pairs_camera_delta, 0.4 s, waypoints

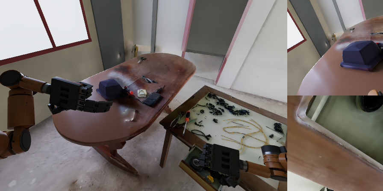R 354 410 722, -4 62 78, 59 64 -48, 15, tips -96 -82 140, -90 -104 142, -55 -106 136, -37 -90 42, -19 -109 35. L -313 17 693, 1 -9 100, 96 -29 -4, 151, tips -94 46 167, -183 208 115, -160 232 110, -37 91 42, -19 109 35. Base. Camera 739, 1 -80 -60

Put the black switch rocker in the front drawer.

R: position x=+0 y=+0 z=+0 rotation rx=+0.0 ry=+0.1 rz=+0.0 grip=+20 thumb thumb_x=+0 thumb_y=+4 thumb_z=+5 index index_x=-6 index_y=-10 index_z=+8 middle middle_x=-14 middle_y=-23 middle_z=+11 ring ring_x=+0 ring_y=+0 ring_z=+0 little little_x=+0 little_y=+0 little_z=+0 | L: position x=+0 y=+0 z=+0 thumb thumb_x=+0 thumb_y=+0 thumb_z=+0 index index_x=+0 index_y=+0 index_z=+1 middle middle_x=+0 middle_y=+0 middle_z=+0 ring ring_x=+0 ring_y=+0 ring_z=+0 | base forward=+0 left=+0 turn_left=+0.0
